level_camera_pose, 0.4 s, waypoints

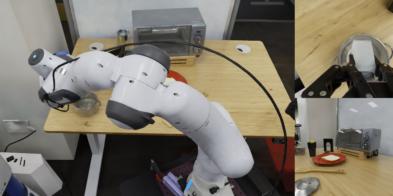R -309 853 831, 22 89 40, 82 5 -56, 34. Camera 969, 0 73 68, 100 0 0
R423713458522589540582505444034

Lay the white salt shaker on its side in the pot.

R426716459528588539582500442000
